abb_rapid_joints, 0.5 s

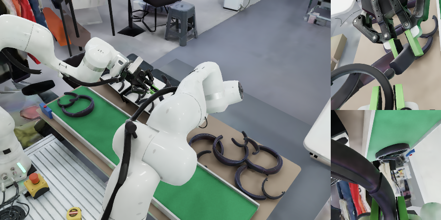R joints 12 26 2 -90 59 96 82, 569 -42 213, -33 81 -49, -94 -23 25, 15. L joints 6 2 -33 -121 -82 147 125, 577 35 238, 33 -79 -51, -94 -22 -27, 13. Camera -104 -720 1051, 52 52 -67, 71 -71 0
T_ROB_R: MoveAbsJ [11.6,25.5,2.5,-90.0,59.1,96.2,82.1], vmax, fine, tool0;
T_ROB_R: g_MoveTo 15.0;
T_ROB_L: MoveAbsJ [6.3,1.9,-33.2,-120.9,-81.7,147.5,124.9], vmax, fine, tool0;
T_ROB_L: g_MoveTo 13.2;

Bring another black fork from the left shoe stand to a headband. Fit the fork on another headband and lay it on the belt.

T_ROB_R: MoveAbsJ [19.4,14.5,0.7,-97.6,43.6,113.9,85.8], vmax, fine, tool0;
T_ROB_R: g_MoveTo 0.1;
T_ROB_L: MoveAbsJ [5.1,4.1,-32.2,-113.5,-44.7,141.4,85.8], vmax, fine, tool0;
T_ROB_L: g_MoveTo 0.0;
